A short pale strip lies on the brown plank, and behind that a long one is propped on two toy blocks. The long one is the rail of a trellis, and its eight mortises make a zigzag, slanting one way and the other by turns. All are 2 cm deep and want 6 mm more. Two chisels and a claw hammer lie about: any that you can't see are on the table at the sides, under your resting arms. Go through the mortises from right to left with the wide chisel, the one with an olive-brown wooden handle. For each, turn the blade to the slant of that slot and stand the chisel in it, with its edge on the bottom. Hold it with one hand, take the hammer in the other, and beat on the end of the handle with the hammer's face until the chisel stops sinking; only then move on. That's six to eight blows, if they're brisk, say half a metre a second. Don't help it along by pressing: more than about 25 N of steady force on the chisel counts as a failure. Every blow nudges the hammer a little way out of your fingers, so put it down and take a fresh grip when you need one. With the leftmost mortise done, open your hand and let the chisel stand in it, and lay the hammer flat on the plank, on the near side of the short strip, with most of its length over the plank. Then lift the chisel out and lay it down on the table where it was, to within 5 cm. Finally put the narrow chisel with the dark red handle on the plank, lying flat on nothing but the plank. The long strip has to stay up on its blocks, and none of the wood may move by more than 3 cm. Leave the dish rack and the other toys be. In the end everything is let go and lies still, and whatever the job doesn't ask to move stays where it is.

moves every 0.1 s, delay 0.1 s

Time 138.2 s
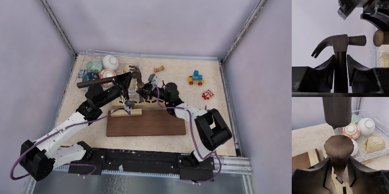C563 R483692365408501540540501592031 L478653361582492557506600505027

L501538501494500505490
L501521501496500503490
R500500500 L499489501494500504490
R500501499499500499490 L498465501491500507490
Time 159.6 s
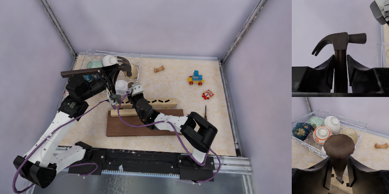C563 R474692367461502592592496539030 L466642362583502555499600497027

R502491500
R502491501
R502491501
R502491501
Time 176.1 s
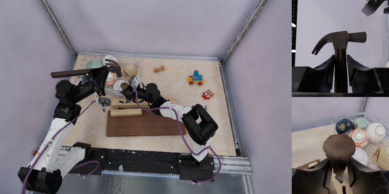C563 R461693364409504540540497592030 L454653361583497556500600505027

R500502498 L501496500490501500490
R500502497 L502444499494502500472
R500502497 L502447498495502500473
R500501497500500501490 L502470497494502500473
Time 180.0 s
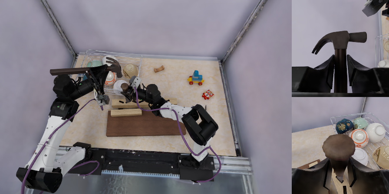C563 R462693363409503541541497591030 L454642361583503556499600496027

R500492501502500502490 L500502500
R500492501502500502490 L500502500
R500492501502500502490 L500502500
R500492501502500502490 L500502500
R500492501502500502490 L500502500
R500492501 L500502500
R500492501
R500493501
R499493501
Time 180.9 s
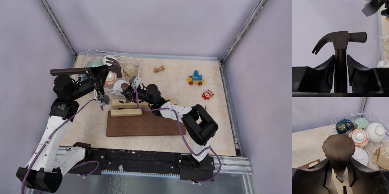C563 R462693363409502541541497591030 L454642361583503555499600495027

R499493501
R500493501
R500493501
R499493501
R500493501
R500493501
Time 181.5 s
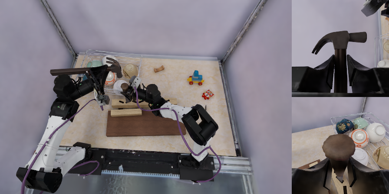C563 R462693363409502541541498591030 L454642361583503555499600495027

R500494501
R500495501
R500495501
R500495501
R500495501
R500495501
R500496501
R500496501
R500493501 L498497500
R501490500502500502490 L497495500
R502484499503500502490 L495492500501499499490
R503479498504500503490 L495489499
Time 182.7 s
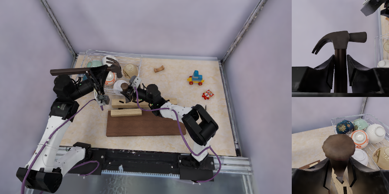C563 R461692363408501540540497592030 L454642361583503555499600495027

R505474498505501504490 L493486499502499499490
R505472497505501504490 L492484498503499499490
R505475497504501504490 L494484498503499499490
R505480497503501502490 L496484497503500499490
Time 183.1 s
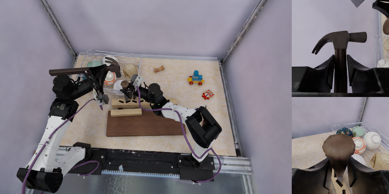C563 R462683362409494540540494591030 L452642361582503557499600495027

R503488499501502500490 L498485496503501499490
R501495501499503499490 L499485497
R496503503497511498490 L495487498
R492508505494518497490 L491489498
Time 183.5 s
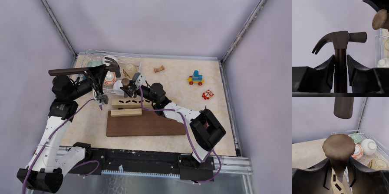C563 R463676361409488540541492591030 L452642361582503557500600496027

R488511507492530497490 L489492499
R488513510491538497490 L489494499
R491515517490545497490 L490497499
R494518523490549497490 L491501499
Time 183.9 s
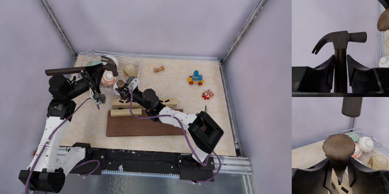C563 R457673358421488561561497579030 L448640361582501558500600498027

R497528527489548495490 L491505500
R500542526487545493490 L491509501
R504549521488537490490 L490513501
R506548517489529490490 L490515502497501499490
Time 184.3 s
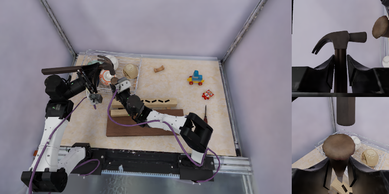C563 R453673362450489586586504550030 L445639361582499557501600501027

R507542512492519490490 L493514502497501499490
R506537509494512491490 L496511502496501499490
R502533505495507491490 L499509501497501500490
R499531503495504491490 L499509501497500500490
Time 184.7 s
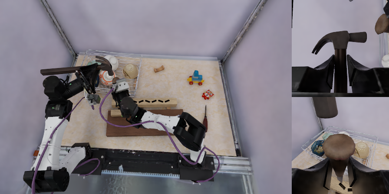C563 R456676365464492593593504537030 L444640361583499556501600501027

R496531502495503491490 L498509502496500500490
R495531501495502491490 L498509503496499500490
R495530501495501491490 L498509503496499500490
R494529500496501492490 L498509503496499500490
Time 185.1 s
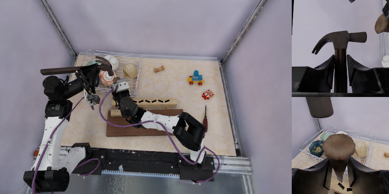C563 R456678366466493594594503535030 L444640361583499556501600501027

R496522499496500493490 L498508503496499500490
R498511499498500496490 L499508503497499500490
L499506502
R501495501 L499504502
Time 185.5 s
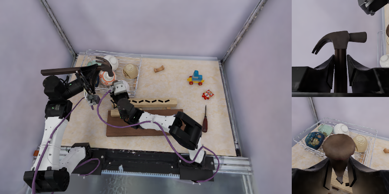C563 R455685365465499594594498535030 L443641361583500556501600499027

R501494501 L500503502
R502495501 L500502502
R502495501
R502496501
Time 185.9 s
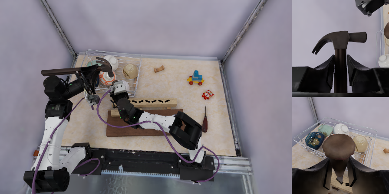C563 R455685365465499594594498535030 L443642361583500556501600498027

R501496501
R501496501
R501496500
R501496500
R501496500
R501496500
R501496500 L500498499
R501496501 L500499500
R501495502500501502490 L500500500
R501494503 L500501501
R500493505499502502490 L500502503
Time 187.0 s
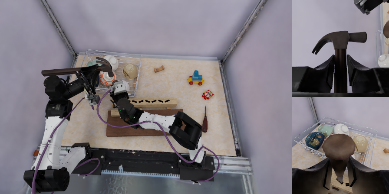C563 R455684365465499594594498535030 L443643362582501557501600497027

R499494505 L500502503
R499497504499502500490 L499502504
R499505502498502498490 L499501503
R500511501498501497490 L499500502
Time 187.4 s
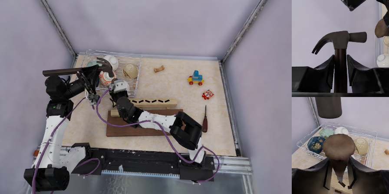C563 R454680366466497594594502534030 L443645363582501557501600496027

R500512501498501496490 L499498501
R499512502498500496490 L499497500
R499512501498500496490 L499497500
R499512501498500496490 L499496500
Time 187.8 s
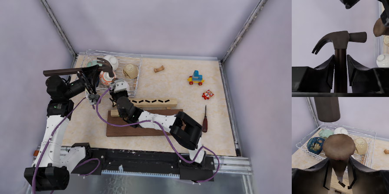C563 R455680366467497594594503533030 L443645363582501557501600497027

R498512501498500496490 L499497500
R499512501498500496490 L499497500
R499511501498500496490 L499498500
R498509501
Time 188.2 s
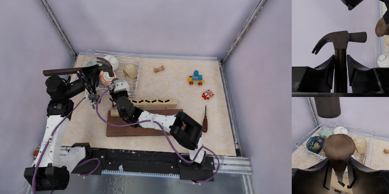C563 R455681366467498594594501533030 L443645364582501557501600498027

R498507500
R498506500
R499504500
R500502500
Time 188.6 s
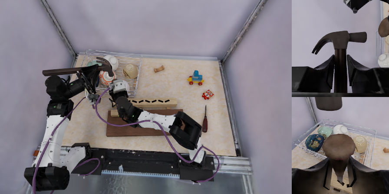C563 R454683366467500594594500533030 L443645364582500557501600498027

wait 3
R501499501 L502493498
R502499503 L503487497
R502500503 L504481496
R501501503 L504475494
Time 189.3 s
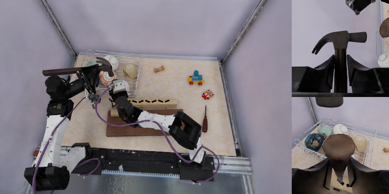C563 R454683366467500594594500533030 L443644364582501557501600498027

R501503503 L503477495
R500505503 L503484496
R499507502500500499490 L503492497
R499509502 L503496498
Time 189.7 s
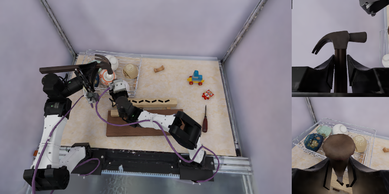C563 R455684367468501595595499532030 L443640363582500557501600500027

R499510502500500499490 L502495498
R498509501 L502494498
R498509501500500499490 L502494498
R498509501 L501495499
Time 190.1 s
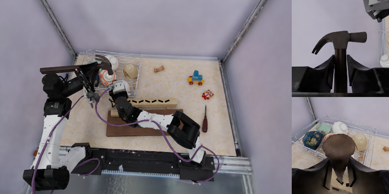C563 R454687367468502595595498532030 L443639362583501556501600498027

R499505501 L500497499
R500502501
hold
hold
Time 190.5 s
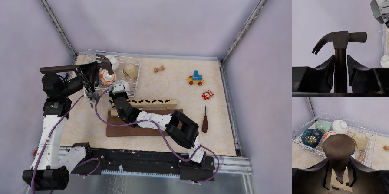C563 R454689367468503595595497533030 L444639362582501557501600497027

hold
hold
hold
hold
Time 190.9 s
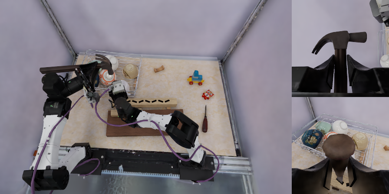C563 R454688367468502595595498532030 L444639362582501557501600497027

hold
hold
R501502500
R500502500
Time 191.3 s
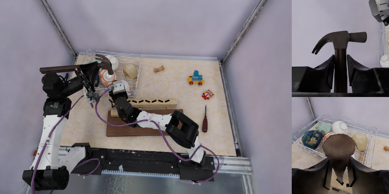C563 R454688367468502595595498532030 L444639362582501557501600497027

R500502500
hold
R500502500
R499511500498500497490 L501516501
R497520501498500496490 L501533502
R497519501498500496490 L500533502
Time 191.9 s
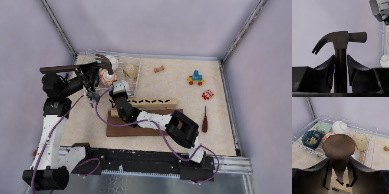C563 R454689367468502595595498532030 L444639362582500557501600498027

R498515500498500496490 L500529503
R500506500 L500514503
R500505499498500497490 L500506502
R500505499498500497490 L500555503
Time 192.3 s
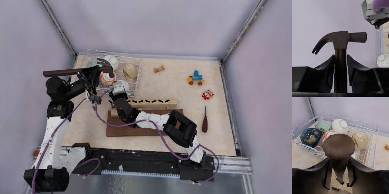C563 R453692368468502595595497532030 L444645362582500557501600499027

R500505499498500497490 L500605504
R500506499498500497490 L500554503497500499490
R499507499498500497490 L500470502496500499490
R498506499499499497490 L501436501497501499472
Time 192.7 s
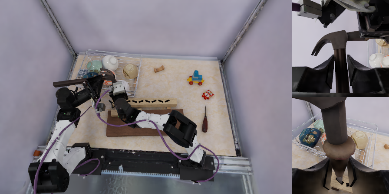C563 R454692368469503595595497531030 L443661363582499558501600500028

R498506499499499497490 L501452499497501499473
R498506499499499497490 L501544500494501499473
R498506499499499497490 L500627506485501498473
R497507499499499497490 L500578508484501498490
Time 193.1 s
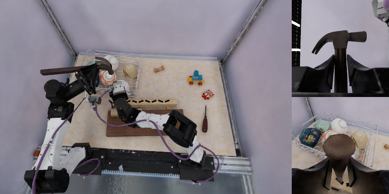C563 R454692368469503595595497531030 L444650361582495557500600509027

R497508499499499497490 L500487505488500498490
R496506498499498497490 L501435501496501499472
R497506499499498497490 L501451499497501499473
R497506499499498497490 L501544500493501499473
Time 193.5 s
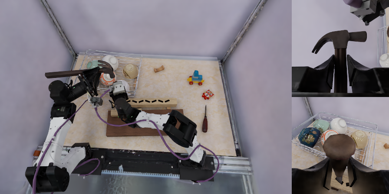C563 R454692368470503595595497531030 L443639362582493557500599512027

R497506499499498497490 L500628506485501498473
R497507499499498497490 L500579508484501498490
R497508499499499497490 L500487505487500498490
R497506499 L501435501495501499472
